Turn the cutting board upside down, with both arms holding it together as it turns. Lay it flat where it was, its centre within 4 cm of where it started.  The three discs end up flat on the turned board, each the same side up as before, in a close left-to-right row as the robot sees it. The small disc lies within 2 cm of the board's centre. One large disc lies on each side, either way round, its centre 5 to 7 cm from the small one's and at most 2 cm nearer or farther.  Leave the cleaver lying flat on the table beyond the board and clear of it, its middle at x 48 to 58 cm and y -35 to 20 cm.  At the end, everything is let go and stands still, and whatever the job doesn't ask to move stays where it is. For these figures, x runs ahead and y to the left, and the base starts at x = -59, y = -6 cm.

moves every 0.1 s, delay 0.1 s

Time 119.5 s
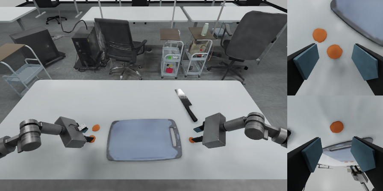C546 R566670337451585520462500408052e644603276 L425670338538587532565500424061e352611270 E500547

R495514501 L503513503
R496513501 L503512503
R496513500 L503512503
R497508500 L502508502
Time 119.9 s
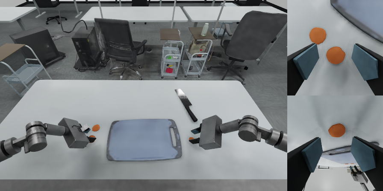C546 R564676337451585520462500408052e642606276 L427676340538586533565501424061e355613270 E500547

R499505500 L501505501
R500506500 L500506501
R500507500 L500507500
R500508500 L500508500e506507497
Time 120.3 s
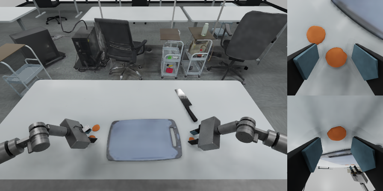C546 R564679337451585520462500408052e641607276 L427679340538586533565501424061e356614270 E500547

R500505500500499500495 L500505500500500500495e505506497
R499502500500499500495 L500501500500500500495
R500501500500500500494 L500501500500500500494
R500501500500500500494 L500501500500500500494
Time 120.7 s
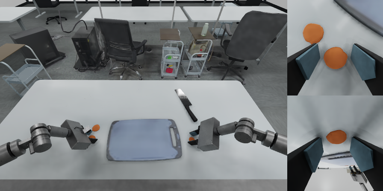C546 R564680337451585520463500407047e640607276 L427680340538586533564501423055e357615269 E500547

R500501501500500500494 L500500500500500500494
R500501500500500500494 L500500500500500500494
R500500500500500500494 L500501500500500500494
R500500500500500500494 L500501500500500500494
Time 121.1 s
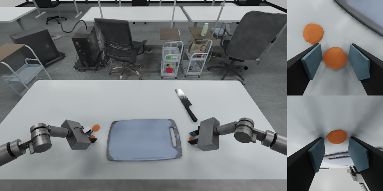C546 R563680337451585520463500407040e640607276 L427680340538586533564500423048e357615269 E500547

R500501500500500500494 L500500500500500500494
R500501500500500500494 L500501500500500500494
R500500500500500500494 L500501500500500500507
R500500500500500500494
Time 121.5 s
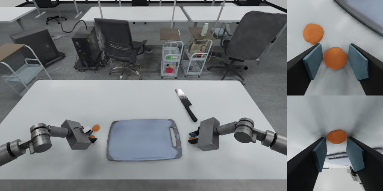C546 R563680337451585520463500407035e640607276 L427680340538586533564500423046e357615269 E500547

R500501500500500500494
R500501500500500500495
R500500500500500500495
R500496500500500500507 L500496500
R500492500 L500492500
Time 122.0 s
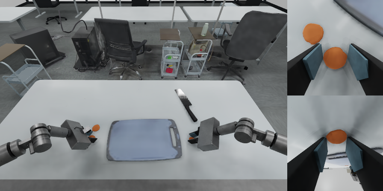C546 R563680337451585520463500407033e640607276 L427680340538587532564500423046e357615269 E500547

R500490500 L500490500
R500490501 L500490500
R500490501 L500490501
R500490501 L500490501
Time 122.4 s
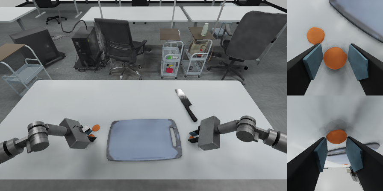C546 R563676337451585519463500407033e641606277 L427676339538587532564500423046e356614270 E500547

R500490500 L500491500
R500490500 L500491500
R500495501 L500495501
hold
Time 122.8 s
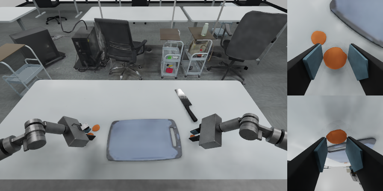C546 R563672337451585520463500407033e642605277 L427672340538586532564500423046e355613271 E500547

hold
hold
R496500500 L506500500
R491500500 L512500500
R489500500 L515500500
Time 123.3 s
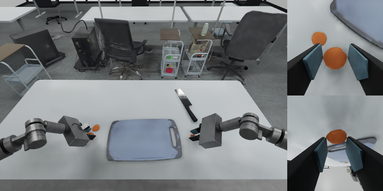C546 R562672337451585520462500407033e642605277 L429671340538587533564501423046e356613271 E500547

R489500500 L514500500
R489500501 L514500500
R489500501 L514500500
R489500500 L515500500
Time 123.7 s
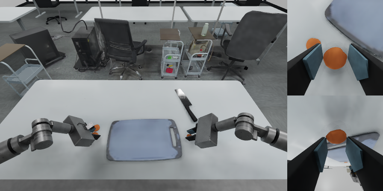C546 R557672338451585520463500407033e638606279 L436671340538586533564501423046e362616273 E500547

R491500500 L513500500e517511501
R491500500 L513500500e517512500
R489500501 L515501500
R489500501 L515500500
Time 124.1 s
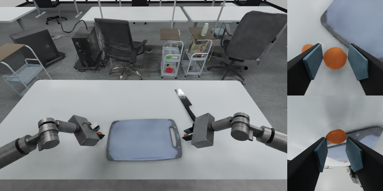C546 R554671338451585520463500407033e636607281 L441671340538586533564501423046e367619274 E500547

R489500500 L514499500
R489500500 L514500501
R490500500 L514500500e519510500
R489500501 L515500500e521511499
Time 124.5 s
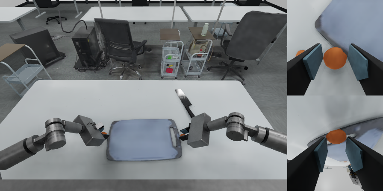C546 R548671338451585520463500407033e633608283 L447670340538586533564501423046e373622276 E500547

R490500501 L514500500
R490500500 L513500500
R490500500 L513500500
R489500500 L514500500
